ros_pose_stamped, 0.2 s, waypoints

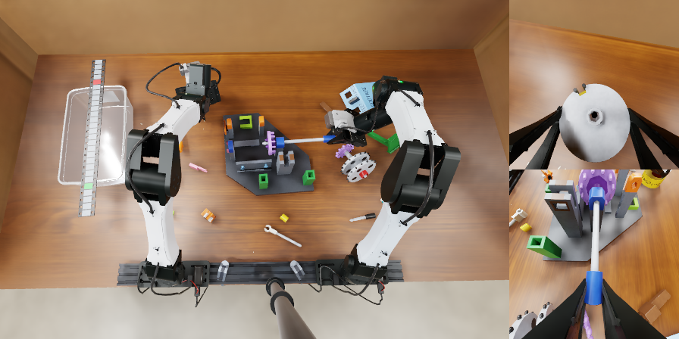R 374 -208 104, -6 64 -77, 100 7 -1, 20. L 573 206 51, 65 20 -74, 27 -96 -3, 85. Camera 29 18 894, 30 0 -95, -1 -100 -1
right_pose: {position: {x: 0.3745, y: -0.2081, z: 0.1038}, orientation: {x: -0.642, y: -0.686, z: -0.229, w: 0.255}}
right_gripper: {position: 0.0202}
left_pose: {position: {x: 0.5732, y: 0.2058, z: 0.0512}, orientation: {x: -0.924, y: -0.120, z: -0.357, w: 0.061}}
left_gripper: {position: 0.0851}

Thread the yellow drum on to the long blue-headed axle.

right_pose: {position: {x: 0.3744, y: -0.2081, z: 0.1036}, orientation: {x: -0.642, y: -0.686, z: -0.229, w: 0.255}}
right_gripper: {position: 0.0149}
left_pose: {position: {x: 0.5529, y: 0.1917, z: 0.1025}, orientation: {x: -0.928, y: -0.178, z: -0.328, w: 0.014}}
left_gripper: {position: 0.0444}
